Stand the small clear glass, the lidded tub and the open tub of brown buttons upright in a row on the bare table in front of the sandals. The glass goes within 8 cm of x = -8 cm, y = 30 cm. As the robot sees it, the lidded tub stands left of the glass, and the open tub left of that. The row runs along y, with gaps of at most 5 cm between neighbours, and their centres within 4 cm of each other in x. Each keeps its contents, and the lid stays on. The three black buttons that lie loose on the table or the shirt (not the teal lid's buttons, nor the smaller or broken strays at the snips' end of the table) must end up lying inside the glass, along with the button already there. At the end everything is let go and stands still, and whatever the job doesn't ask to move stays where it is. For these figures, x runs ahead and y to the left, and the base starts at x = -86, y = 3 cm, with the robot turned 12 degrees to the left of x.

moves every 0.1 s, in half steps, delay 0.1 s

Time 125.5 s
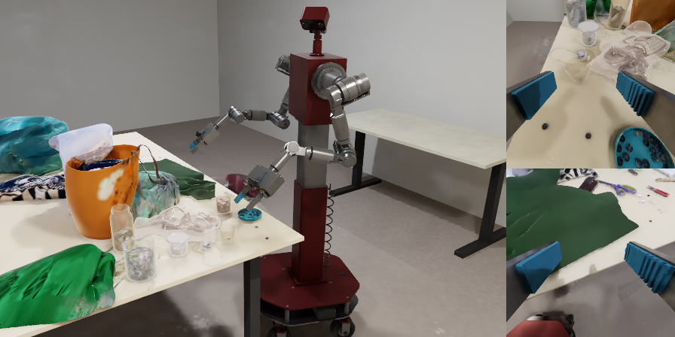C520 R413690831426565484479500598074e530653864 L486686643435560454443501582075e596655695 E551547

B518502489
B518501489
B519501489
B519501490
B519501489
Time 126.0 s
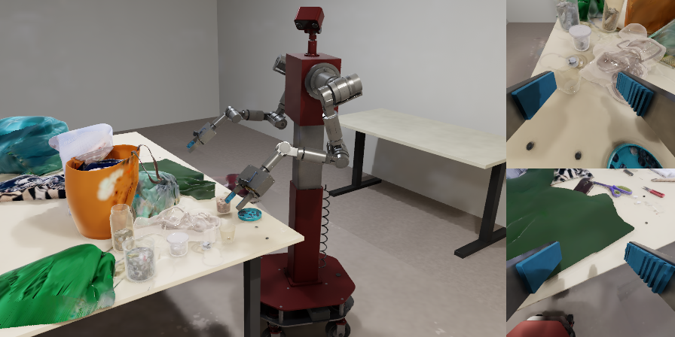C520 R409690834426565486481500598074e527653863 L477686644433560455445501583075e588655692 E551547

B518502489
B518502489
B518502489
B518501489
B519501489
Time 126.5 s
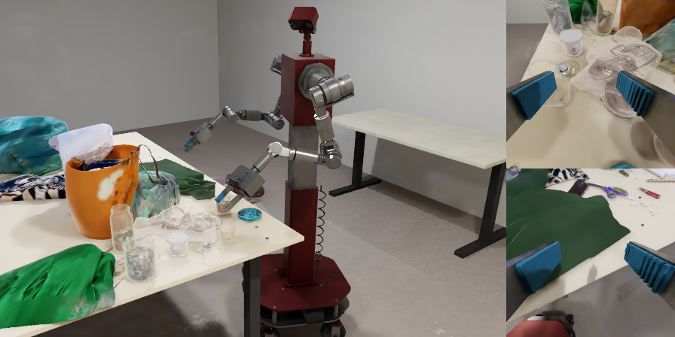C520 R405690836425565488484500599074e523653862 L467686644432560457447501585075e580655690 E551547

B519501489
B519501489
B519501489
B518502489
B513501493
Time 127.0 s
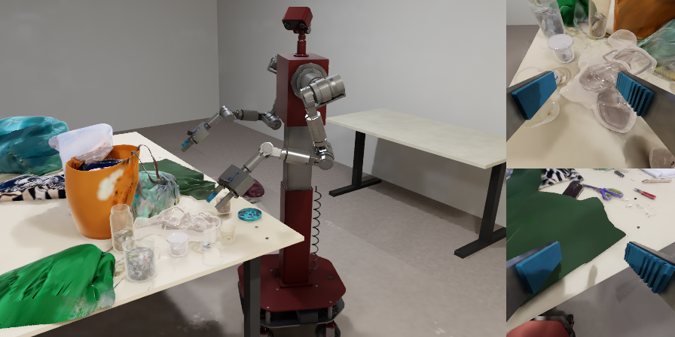C520 R401690839425565490487500599074e520653861 L458686645431560459450501586075e573655688 E551547

B508501496
hold
hold
hold
hold
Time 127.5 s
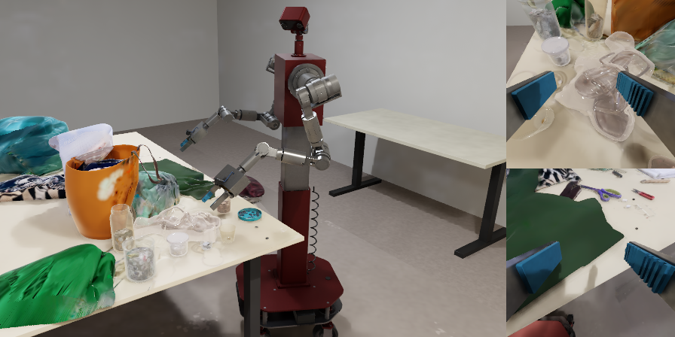C520 R400690839425565491488500599074e519653861 L455686645431560460450501587075e571655687 E551547

L514510489501496502500e514498503
L551532464500488504500e550490512
L595554444498482504500e584478518
L620562442497482502500e598468521
L618554455496488500500e591462521
L580532474497496499500e560472512
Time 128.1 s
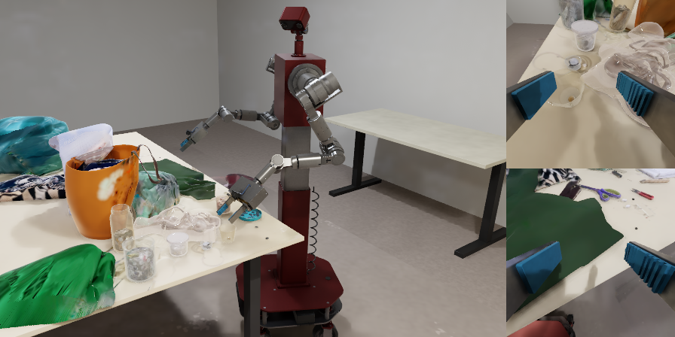C520 R400690840425565491488500599074e519653861 L477697633434556450440500580075e586650690 E551547

L536516489e524488504
L507506500
hold
hold
hold
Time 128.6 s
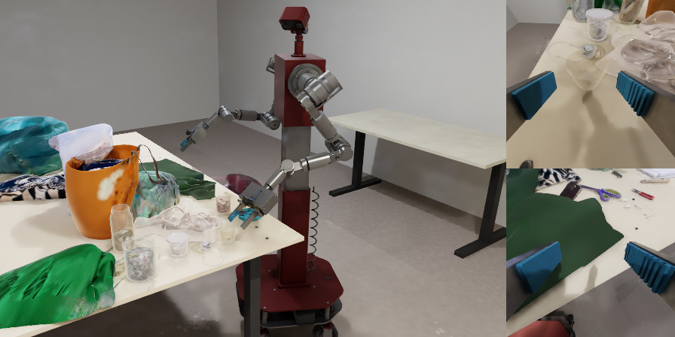C520 R400690839425565491488500599074e519653861 L482700632435557450439501580075e592648691 E551547

L492506495
L486514490499498498500
L485516491
L482514490e494514449
L484514489e497514438
L484514486
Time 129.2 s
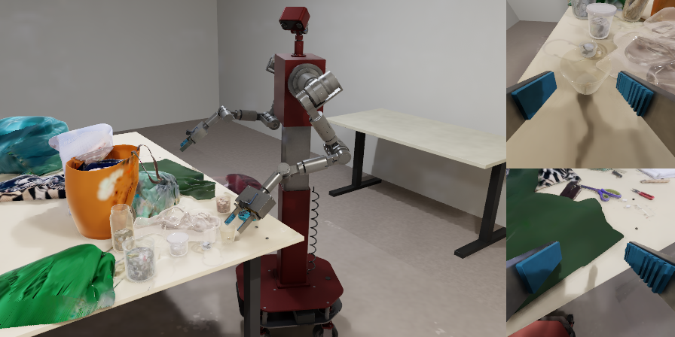C520 R400690839425565491488500599074e519653861 L478704629436557449439501579075e589650686 E551547

L484514489
L484514489
L483514487e487508468
L483514487e488508465
L488510491
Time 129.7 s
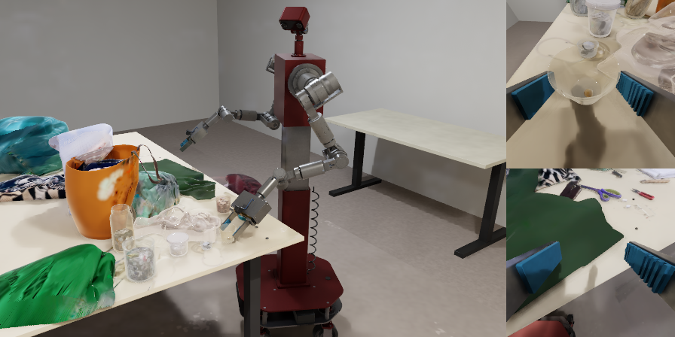C520 R400690839425565491488500599074e519653861 L474708626436557449439501579075e586652679 E551547

L491506494
L495504496500500500477
L496500498500500500477
L499498498500500500490
L500498500500500500490
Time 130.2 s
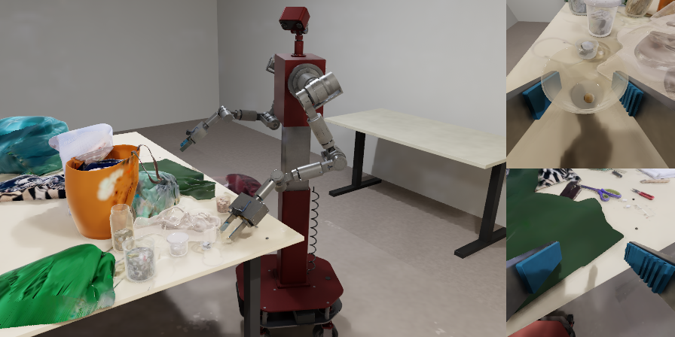C520 R400690839425565491488500599074e519653861 L473709626436557449439501579063e585653676 E551547

L500484500500500500490e506500482
L500470500e508498479
L498446501500516500490
L499428503500532500490
L499458503502520499490
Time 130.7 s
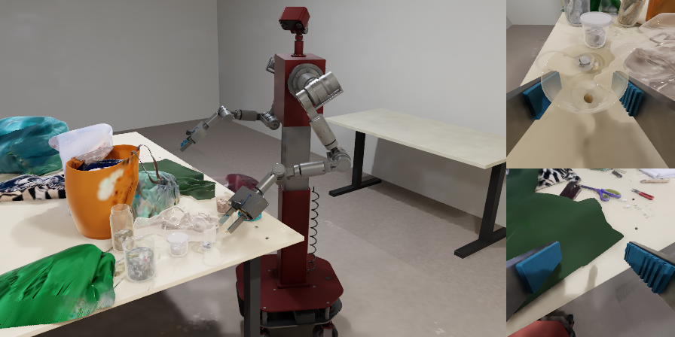C520 R400690839425565491488500599074e519653861 L472699626431557455445501584063e587652670 E551547

L503494501
hold
hold
hold
L501508521498506501490e508498509
L505524570498518501490e521496527
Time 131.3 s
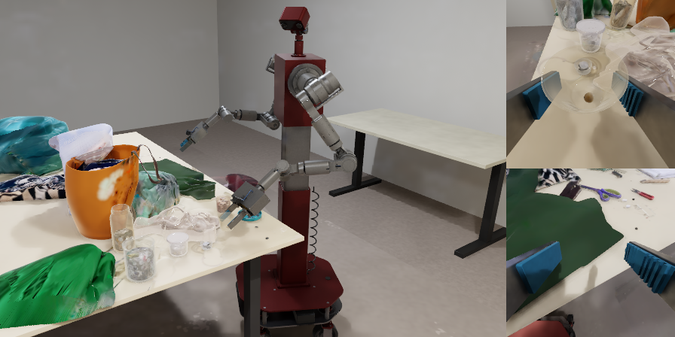C520 R400690839425565491488500599074e519653861 L472696626429557459451501587063e591649662 E551547

L509536624500530500490e533492545
L515540658502536499490e537488555
L517532657503534501490e534486552
L514518606503522501490e522490536
L508506542500508500490e508496514
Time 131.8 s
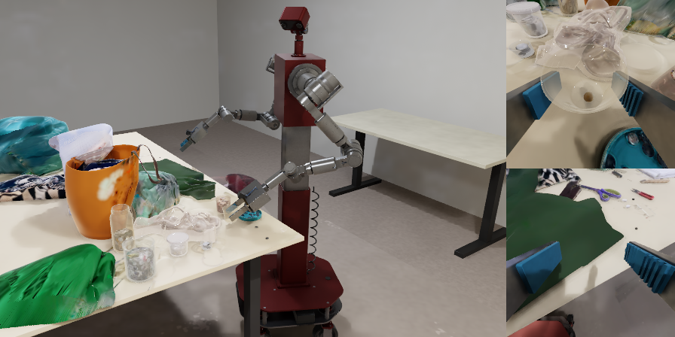C520 R400690840425565491488500599074e519653861 L475704660421557480476501597062e599647672 E551547

L501502506
hold
hold
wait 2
L500508500503502501490
L500516500
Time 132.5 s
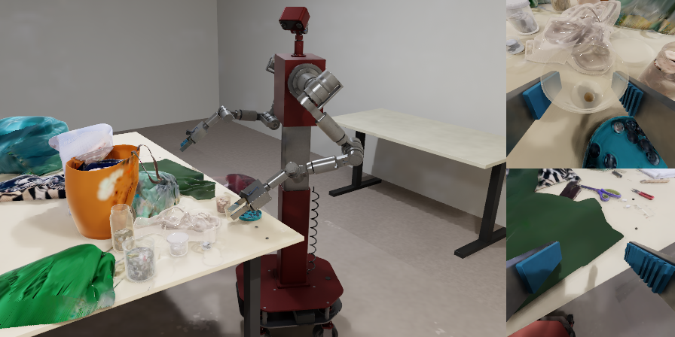C520 R400690840425565491488500599074e519653861 L476705663420557482478501598062e600646674 E551547

L499518498
L499518498
L500512500
L500508500
L499506498500500500514
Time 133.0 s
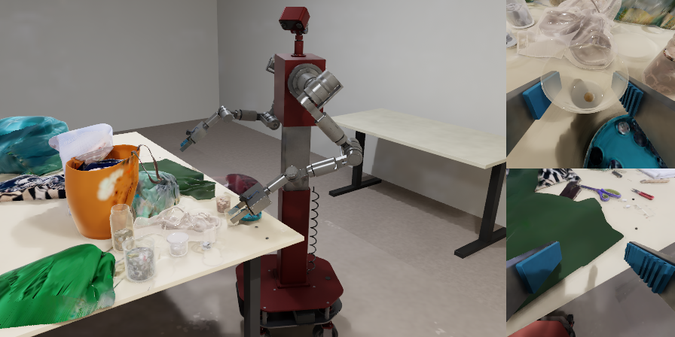C520 R400690840425565491488500599074e519653861 L476709663420557483479500598062e600646675 E551547

L499504498500500500512
L518490506500500500505
L536474508
L554464511
L566458515
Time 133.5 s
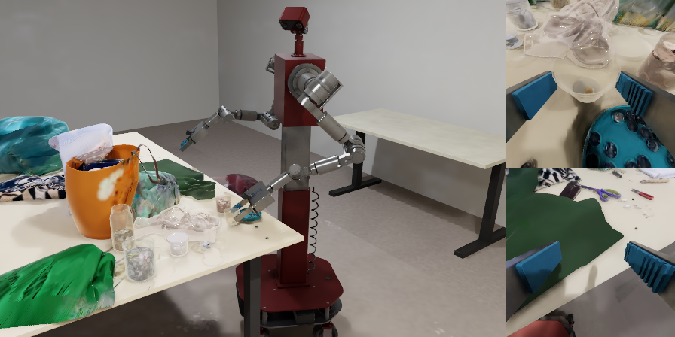C520 R400690840425565491488500599074e519653861 L482704664420557483479500598074e604643677 E551547

L542454526
L512450535
L495456545
L484462550
L487478529
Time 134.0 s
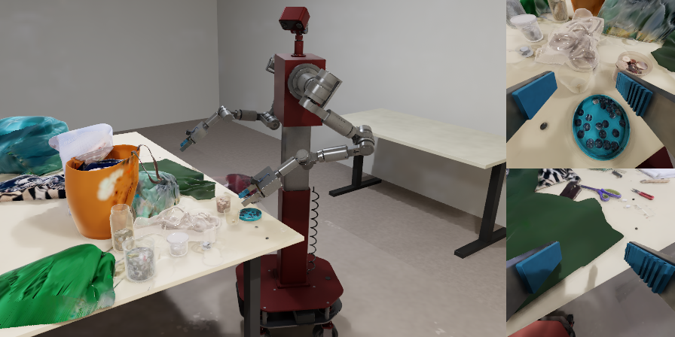C520 R400690839425565491488500599074e519653861 L486692674420558483479501598074e611638681 E551547

L497494507e496506490
Le499504487
hold
hold
hold
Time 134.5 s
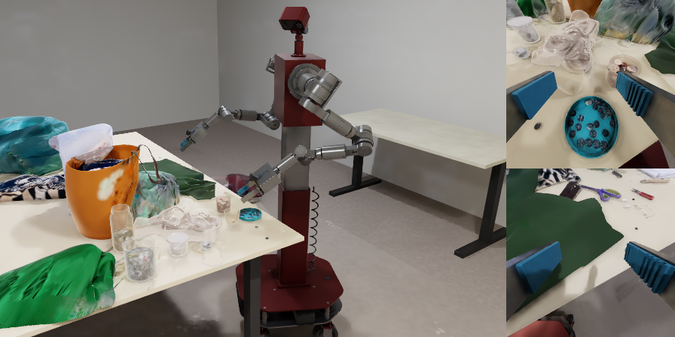C520 R400690839425565491488500599074e519653861 L486691675420558483479500598074e609639681 E551547

L479514539500510500500e479518501
L441534610500528500500e441546496
L436532620498532501500e433550494
L467512561498516501500e466524498
L493502511
hold
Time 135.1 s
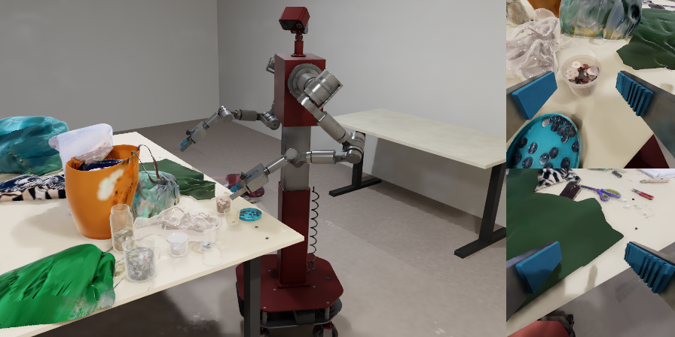C520 R400690840425565491488500599074e519653861 L475696694418557496496501600074e600646681 E551547

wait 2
L495510496
L490520492
L489522490
L488520491
L487520494
